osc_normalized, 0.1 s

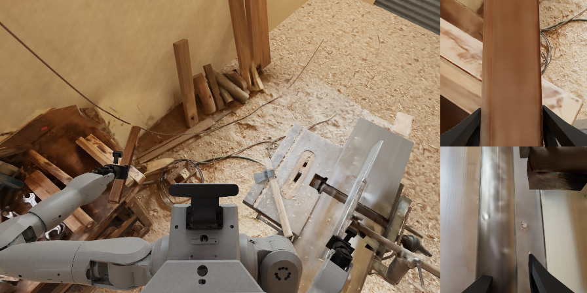R 134 -630 103, 49 -42 -77, -62 -78 3, 26. L 503 445 134, 52 -6 -85, -13 -99 -1, 53. Camera -95 -22 1397, 50 -3 -86, -2 -100 3

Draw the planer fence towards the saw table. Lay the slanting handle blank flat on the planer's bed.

[0.010, 0.014, -0.002, 0.000, 0.000, 0.000, 1.00, -0.010, -0.088, 0.004, 0.001, -0.002, -0.066, 0.74]
